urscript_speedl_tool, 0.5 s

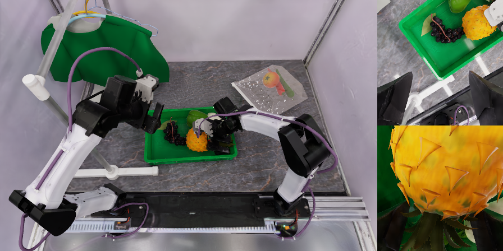R 86 905 433, -50 87 -2, -2 1 100, 83. L -154 663 413, 37 73 57, 85 -2 -52, 83. Camera 942, -3 87 50, 100 3 0

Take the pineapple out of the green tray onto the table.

speedl(in_tool([0.001, 0.000, 0.001, 0.00, 0.00, 0.00]), a=5) # right
rq_move(126) # right
speedl(in_tool([0.000, 0.000, 0.000, 0.00, 0.00, 0.00]), a=5) # left
rq_move(1) # left
